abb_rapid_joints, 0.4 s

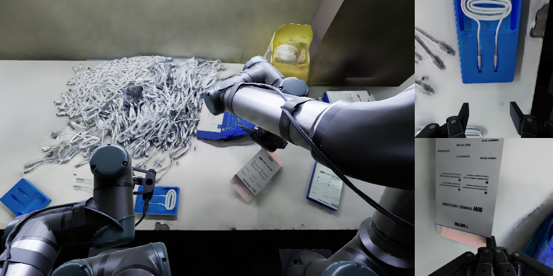R joints -59 -118 -98 -234 -88 69, 426 -204 46, 0 0 -100, 62 78 -1, 1. L joints -78 -62 -154 -52 103 104, 234 276 60, -3 21 -98, -100 2 4, 64. Camera 87 13 757, 46 0 -89, 1 -100 0
T_ROB_R: MoveAbsJ [-58.6,-118.2,-98.2,-234.1,-88.4,69.4], vmax, fine, tool0;
T_ROB_R: g_MoveTo 0.6;
T_ROB_L: MoveAbsJ [-77.7,-61.5,-154.0,-52.4,103.4,103.9], vmax, fine, tool0;
T_ROB_L: g_MoveTo 63.9;

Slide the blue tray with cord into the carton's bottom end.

T_ROB_R: MoveAbsJ [-58.5,-119.1,-98.2,-233.3,-88.4,69.5], vmax, fine, tool0;
T_ROB_R: g_MoveTo 0.0;
T_ROB_L: g_MoveTo 63.6;
